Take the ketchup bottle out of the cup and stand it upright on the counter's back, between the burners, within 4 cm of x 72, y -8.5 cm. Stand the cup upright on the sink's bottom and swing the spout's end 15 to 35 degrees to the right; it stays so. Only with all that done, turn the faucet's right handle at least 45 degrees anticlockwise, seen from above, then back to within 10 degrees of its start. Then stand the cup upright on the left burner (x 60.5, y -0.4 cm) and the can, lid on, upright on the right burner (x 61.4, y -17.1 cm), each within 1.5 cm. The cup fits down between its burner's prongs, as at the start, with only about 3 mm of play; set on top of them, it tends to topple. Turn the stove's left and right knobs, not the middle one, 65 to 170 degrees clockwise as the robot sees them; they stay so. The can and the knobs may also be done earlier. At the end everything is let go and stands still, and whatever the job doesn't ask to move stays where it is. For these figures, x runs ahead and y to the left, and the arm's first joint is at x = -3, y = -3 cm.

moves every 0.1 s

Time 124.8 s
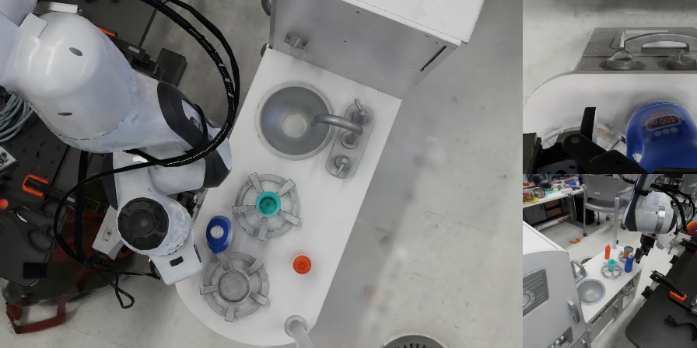C585 R462802252503600498536500593087e430642301

R500493503
R500495501
R500497500
hold
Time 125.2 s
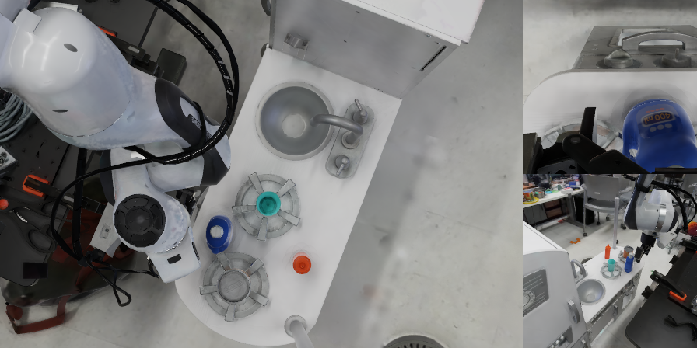C585 R462800253504600498537500593087e429640301

hold
R500503499
R500503499
R501502499
R501502498
R501502499
R501502499
R501502499
R501502499
R501502499
R501502499
R501502499
R501502499
R501502499
R501502499
R501501499
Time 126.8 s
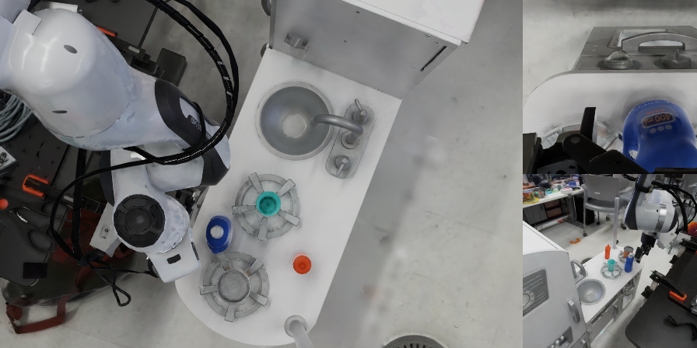C585 R462801253504600498537500593087e429640301

hold
hold
hold
hold
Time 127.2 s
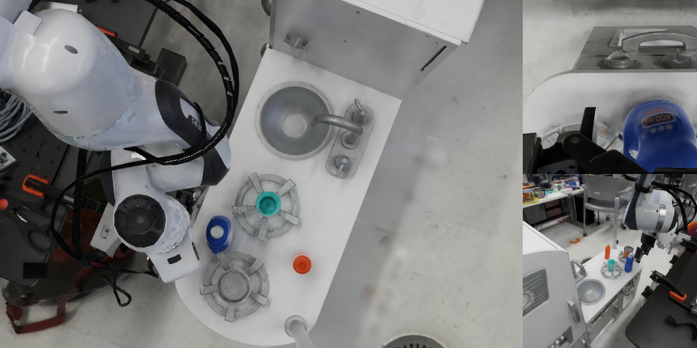C585 R462801252504600498537500593087e429640301

done
